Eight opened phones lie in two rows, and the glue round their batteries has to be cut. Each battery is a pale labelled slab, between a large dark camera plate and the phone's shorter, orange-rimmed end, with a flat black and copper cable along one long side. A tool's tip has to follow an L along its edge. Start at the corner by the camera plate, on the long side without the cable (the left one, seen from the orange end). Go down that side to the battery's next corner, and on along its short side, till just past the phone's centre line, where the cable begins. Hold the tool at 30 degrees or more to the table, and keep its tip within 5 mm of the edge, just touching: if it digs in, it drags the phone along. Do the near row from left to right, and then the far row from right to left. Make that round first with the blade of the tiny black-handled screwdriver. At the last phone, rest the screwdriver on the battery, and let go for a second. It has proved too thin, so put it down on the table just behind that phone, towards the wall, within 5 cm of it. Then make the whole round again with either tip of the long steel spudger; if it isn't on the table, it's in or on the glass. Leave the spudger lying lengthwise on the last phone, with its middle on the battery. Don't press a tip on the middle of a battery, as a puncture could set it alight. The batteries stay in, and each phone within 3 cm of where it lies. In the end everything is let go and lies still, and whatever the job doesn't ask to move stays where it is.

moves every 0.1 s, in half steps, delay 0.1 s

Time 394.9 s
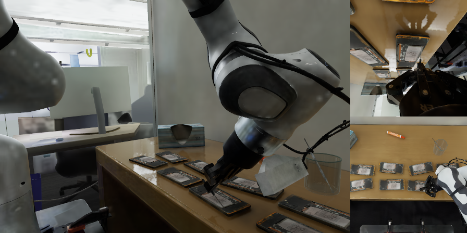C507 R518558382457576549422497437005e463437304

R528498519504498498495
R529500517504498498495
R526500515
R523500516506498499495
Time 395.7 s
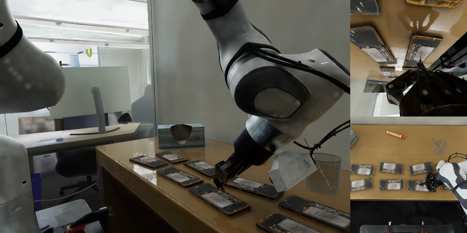C507 R525557385457575550424500435005e466439303

R543460479501528503495
R566458460500544507495
R605462431500564510495
R631468410501576513495
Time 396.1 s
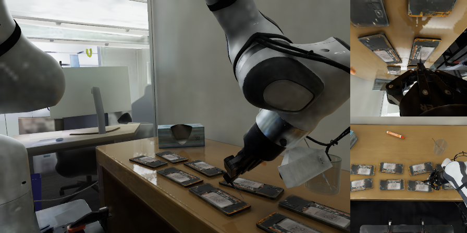C507 R536552378466574558413498451005e465440301

R650482396503584514495
R661494394504588512495
R648508409507582512495
R632518425508576510495
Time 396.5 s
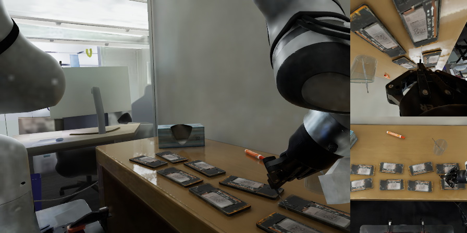C507 R555551362485573567401494484005e464442298

R596526454508558510495
R568528478507542507495
R543518497504526505495
R530508508503518502495
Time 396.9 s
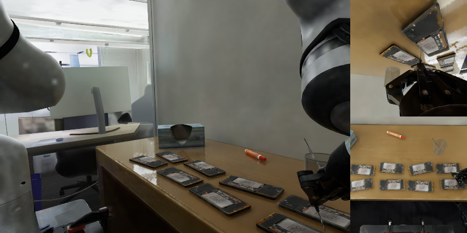C507 R565556354497570571401490505005e466446295

R522500510502514501495
R519496508500512500495
R515496506500512500495
R515496503500512500495
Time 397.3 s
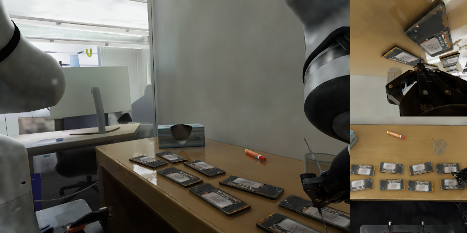C507 R567556355498570572401490507005e467448295

R509498504499510502495
R503500502499506502495
hold
R494500501
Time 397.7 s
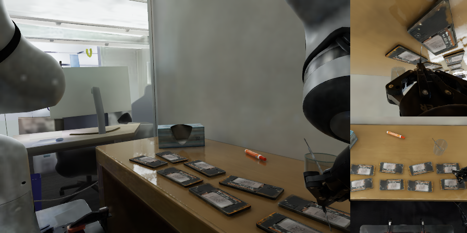C507 R569555356501569572401490511005e467448295

R494502498
R492502497
R494500498
R495500497
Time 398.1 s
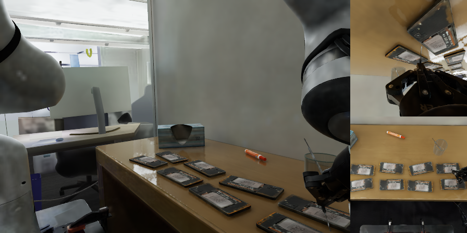C507 R568556356501569572401489511005e467448295

R495498497
R497498498
R497498498
hold
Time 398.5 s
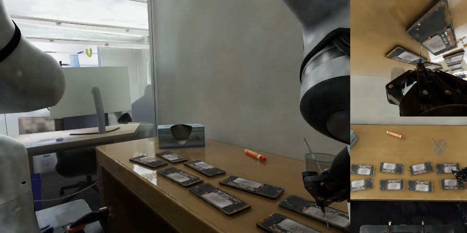C507 R568556356501570572401489511005e467447295

hold
hold
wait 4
R500500500499502497495
R500502500
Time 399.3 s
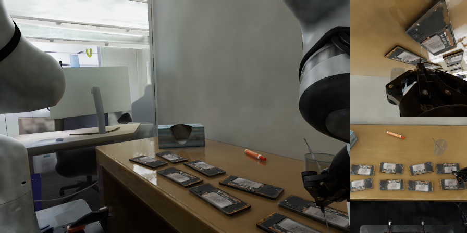C507 R568556356501570571401489512005e467447296

hold
R499500502501500496495
hold
R500498500501502496495
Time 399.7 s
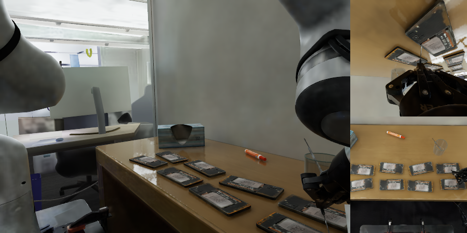C507 R568556355502570571401490513005e466447295

hold
R500500500499502497495
hold
R500500500498502496495
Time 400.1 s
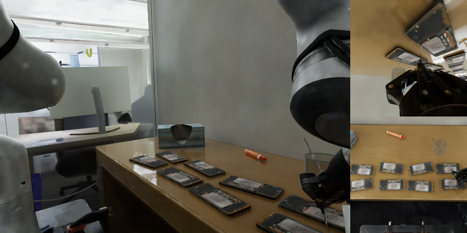C507 R568556355504570571401492513005e466446295

R500502500
hold
hold
R501502498499502497495
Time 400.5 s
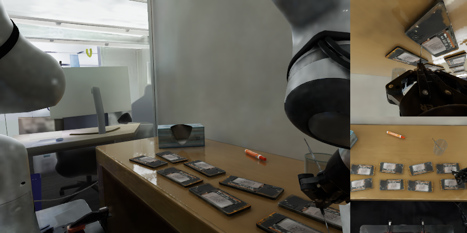C507 R567556355505571570401493514005e465446295

hold
hold
R500502500499502497495
hold
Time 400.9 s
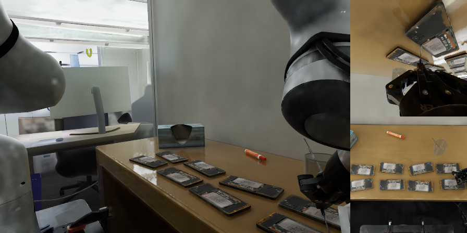C507 R568557355507571570401495515005e465446295

R500500500499502497495
R500500500
R499500502
R498502503
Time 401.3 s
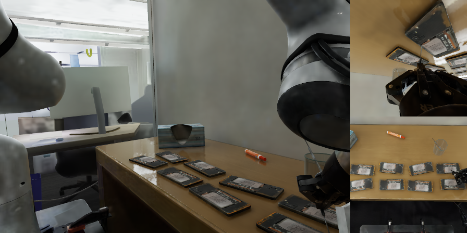C507 R568557355508571570401495516005e464445295

R494502508
R491502513
R485500519
R483500522
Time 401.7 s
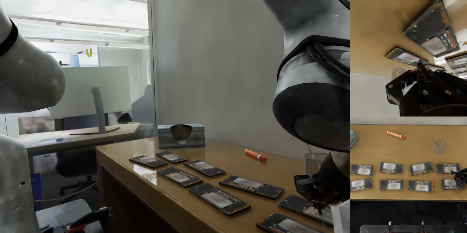C507 R566557357508571570401496516005e464445295

R480500525
R479500527
R478498529
R477498528
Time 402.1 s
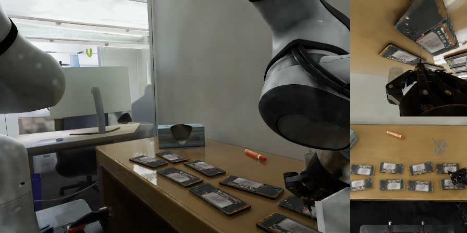C507 R563557361508571570401495516005e463444296

R477498528498502499495
R477498528
R479498527
R479498527
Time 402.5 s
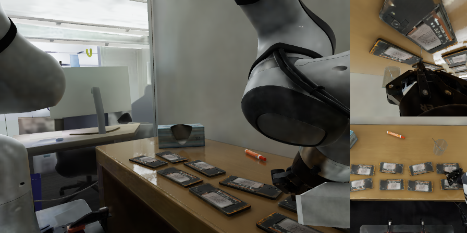C507 R560557366509571570401496517005e462442297

R484496523
R487496520
R490496515
R494496513
